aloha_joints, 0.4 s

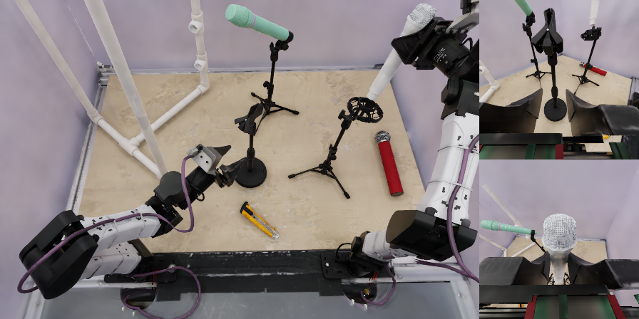R joints -23 80 102 -30 -40 10, 394 -348 460, 95 29 -12, 25 -93 -26, 34. L joints -47 66 18 56 -1 0, 253 36 214, 68 -72 12, -72 -69 0, 50. Camera -176 29 964, 48 -1 -88, -2 -100 0
[-0.818, 1.160, 0.307, 0.983, -0.019, 0.002, 0.55, -0.406, 1.404, 1.779, -0.518, -0.697, 0.172, 0.38]

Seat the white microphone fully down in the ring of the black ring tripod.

[-0.818, 1.160, 0.307, 0.983, -0.019, 0.002, 0.55, -0.397, 1.350, 1.651, -0.446, -0.687, 0.155, 0.00]
